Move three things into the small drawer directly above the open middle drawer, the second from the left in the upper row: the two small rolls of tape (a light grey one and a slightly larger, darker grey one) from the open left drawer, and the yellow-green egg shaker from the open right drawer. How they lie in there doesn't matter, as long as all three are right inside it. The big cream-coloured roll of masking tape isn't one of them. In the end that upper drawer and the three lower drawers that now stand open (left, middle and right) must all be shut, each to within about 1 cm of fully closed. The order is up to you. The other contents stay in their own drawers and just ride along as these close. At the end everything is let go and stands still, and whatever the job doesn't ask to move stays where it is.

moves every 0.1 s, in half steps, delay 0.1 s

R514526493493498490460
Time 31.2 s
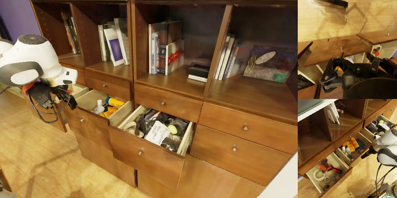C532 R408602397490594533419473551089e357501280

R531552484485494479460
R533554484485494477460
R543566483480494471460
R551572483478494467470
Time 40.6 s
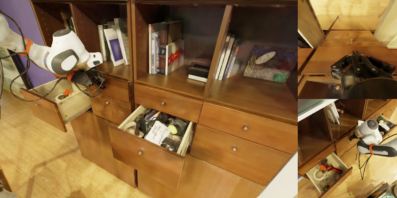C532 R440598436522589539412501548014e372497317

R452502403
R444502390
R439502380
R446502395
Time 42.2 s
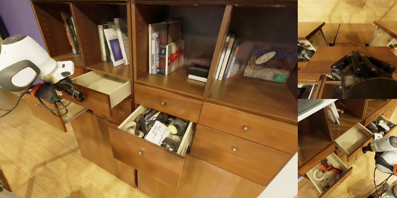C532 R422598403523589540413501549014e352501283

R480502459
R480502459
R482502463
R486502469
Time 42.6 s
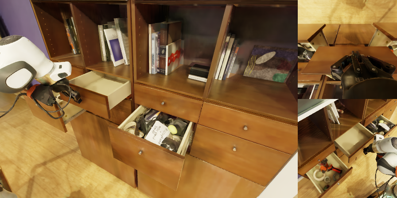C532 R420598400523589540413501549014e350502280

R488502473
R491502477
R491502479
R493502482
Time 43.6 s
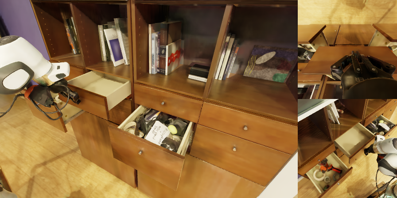C532 R419599398522589539413501549023e349503278

R462490468477490509510
R441478488475490509500
R423466511477490509500
R424466526482494507500
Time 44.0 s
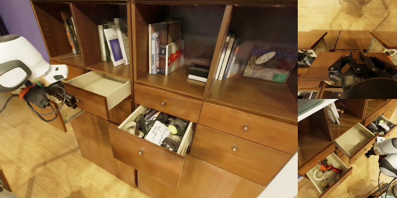C532 R414600393518593531412501547033e347505275

R418468539483496509500
R413470547483498513500
R405470554481500515500
R425476550485500513500
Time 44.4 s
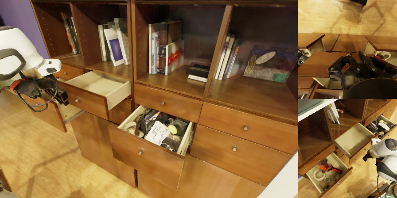C532 R402597397514596523411503545033e347504276

R421478553485500513500
R417480555483500515500
R402478560481502517500
R419480553485500515500
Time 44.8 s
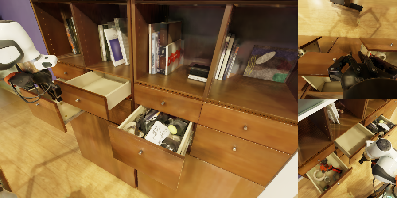C532 R393595401511598516411502545033e350502280

R416480557483500515500
R412482557481500515500
R400482562479500517500
R415484555483500515500
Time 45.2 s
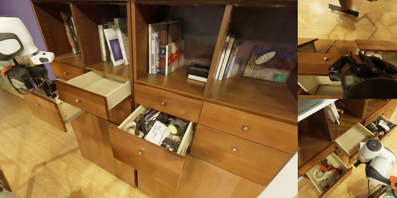C532 R383594407507599509411502545033e352500287

R414490563483500515500
R414496569481500517500
R405498576479500519500
R418498565483500517500
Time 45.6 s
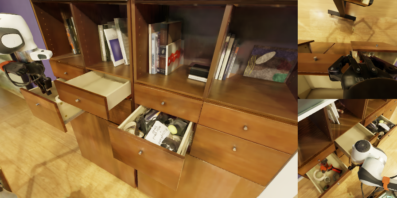C532 R374594413503600502410502544033e355497296

R422504571481500517500
R421512577479502519500
R417516585477502519500
R427512574481500517500
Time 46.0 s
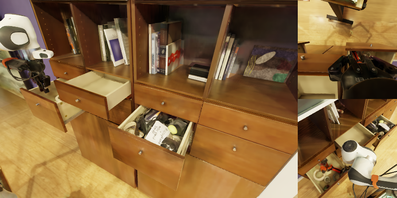C532 R367596421498600494411501545033e360496309

R431518578481500517500
R435522582481500517500
R434526590479500517500
R443520575483500513500
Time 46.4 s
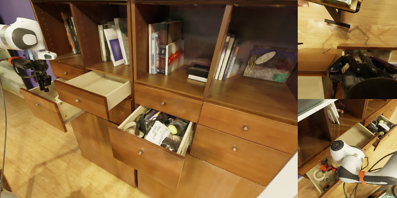C532 R360600430492599487411498545033e365498323

R445528577481500513500
R445534579479500513500
R441538585477498515500
R448530571481498513500
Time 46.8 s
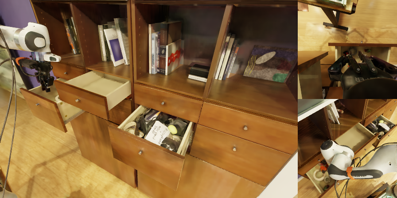C532 R355606439487597480411498546033e369502337

R454546563485498511500
R459558556488500507500
R463554544490500505500
R466566536494500506500
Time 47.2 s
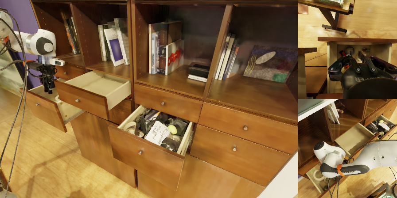C532 R353613445484596475411497545033e373507348

R470574530
R474568527
R479568523
R479564519
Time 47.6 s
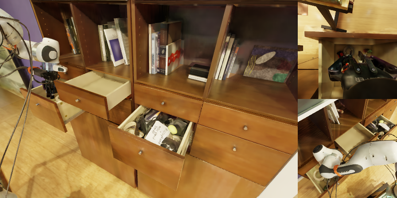C532 R351624447483595472411497545033e374512355

R481558517
R481550515
R481538513
R481530513
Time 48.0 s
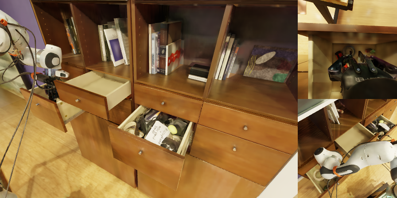C532 R351633447482594472411497545033e375515359

R481524513
R483522511
R483522511
R483524511
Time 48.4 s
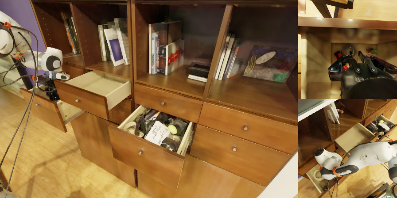C532 R351636448482594472411497545033e376516360

R483524511
R483522511
R483516511
R483508511
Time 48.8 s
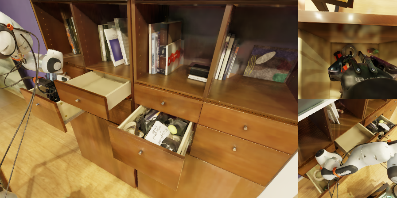C532 R351639448482594472411497545033e376517361

R481504511
R481502511
R483502509
R488502507
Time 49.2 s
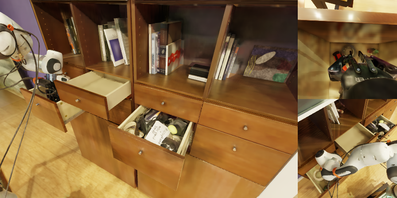C532 R349639448483595473411497545033e375518362

R494502506
R498500506
R500498506
R500498504
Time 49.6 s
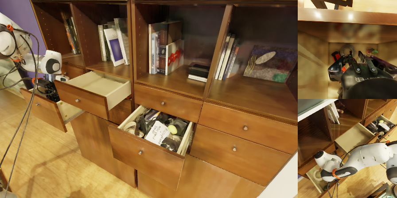C532 R349640449483595473411497545033e375518362

hold
hold
hold
R498498498
hold
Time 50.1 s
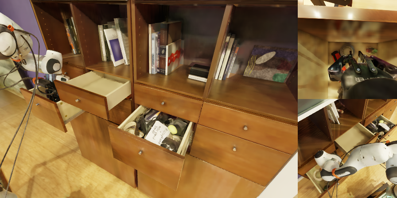C532 R349640449482595474411496546033e375518362

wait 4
R498508498
R496518498496498500500
R494526498
R492532500
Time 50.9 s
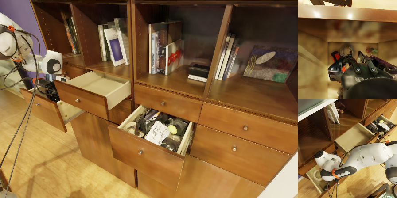C532 R348641449482595473411496546033e375519363

R494536502496496500500
R496538504
R500538504
R502536504
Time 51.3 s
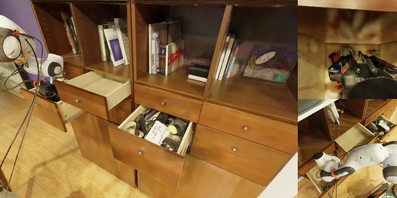C532 R347646448481593470411496546033e375521365

R506532506
R506524508504496496500
R505522510504496496500
R507522510506496496500
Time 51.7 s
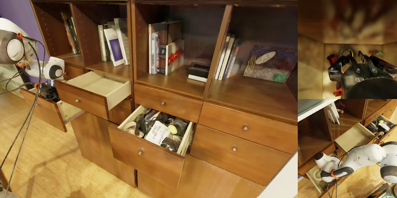C532 R346649447480593469411497546033e376523367

R507524510506496496500
R508526508506496496500
R508522506506496494500
R508516506504496494500
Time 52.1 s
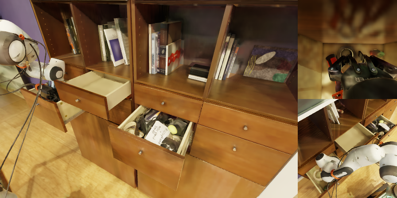C532 R346651448480593469411496546033e376524368

R508510506504494494500
R508508506504496494500
R508506506506496496500
R510506507506496496500
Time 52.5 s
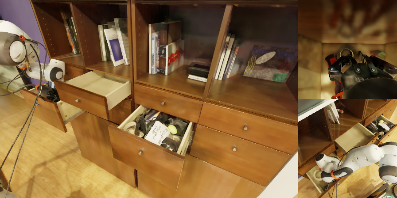C532 R346652448480593469411496546033e376525368

R508506504504496496500
R506506500
R502504498
hold
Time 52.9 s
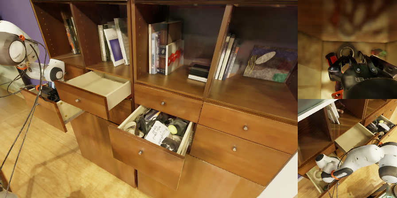C532 R347653449483594471411497545033e375525368

hold
hold
hold
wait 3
R500498500500500500467
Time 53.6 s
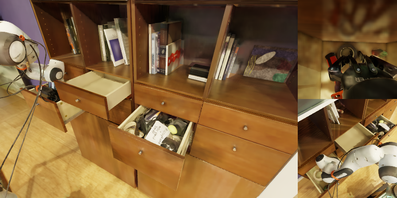C532 R347653449483594471410497544033e375525369

R500498500500500500467
R500498500500500500470
R500498500500500500481
R500498498500500500484
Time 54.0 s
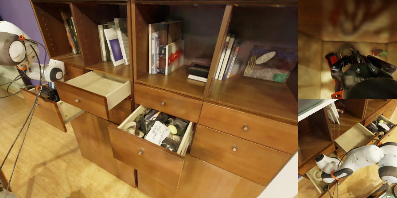C532 R347653449483594471410497544017e375525368

R500498498500500500484
R500498498500500500484
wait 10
R500484500
R500470498
R500442496
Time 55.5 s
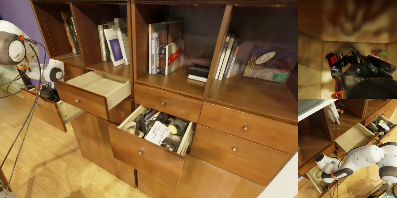C532 R347652449483594471410497544017e375523367

R500420492
R499396488
R495382486
R493368486496502504490
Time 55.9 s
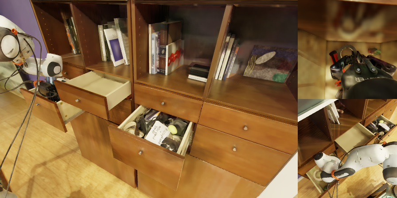C532 R349641449485595473410498544017e374519363

R491358485494502504490
R491352487494502506490
R493350490494502506490
R497348488496502504490
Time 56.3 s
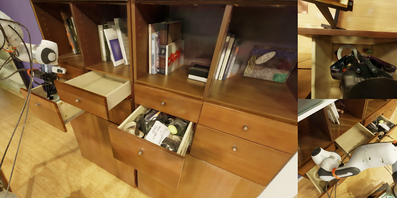C532 R349620448485595473410498544017e372512355

R501348482498500504490
R508346474500500502490
R512344467502500502490
R518342461502500500490
